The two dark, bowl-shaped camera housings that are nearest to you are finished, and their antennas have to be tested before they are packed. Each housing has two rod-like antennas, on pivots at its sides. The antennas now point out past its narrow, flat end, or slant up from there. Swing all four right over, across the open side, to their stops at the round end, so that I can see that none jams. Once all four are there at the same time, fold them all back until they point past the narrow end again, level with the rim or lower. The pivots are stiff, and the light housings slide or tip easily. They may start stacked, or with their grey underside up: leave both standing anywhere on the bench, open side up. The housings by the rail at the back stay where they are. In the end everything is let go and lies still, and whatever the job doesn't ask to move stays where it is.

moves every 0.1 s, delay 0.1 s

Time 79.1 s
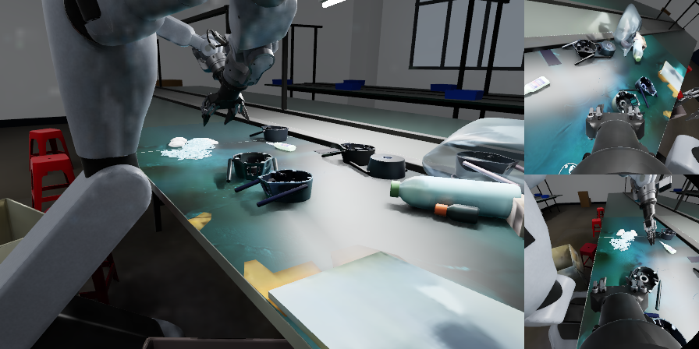C516 R464538507464566566588500548060e502462373 L484544575545578457480462410059e368445597

hold
hold
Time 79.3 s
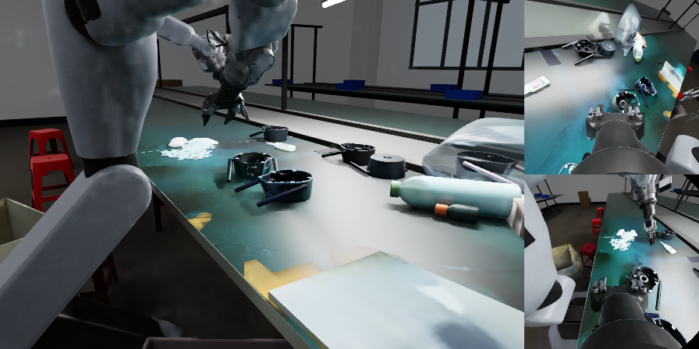C516 R464538507464566566588500548060e502462373 L484544575545578457480462410059e368445597

done
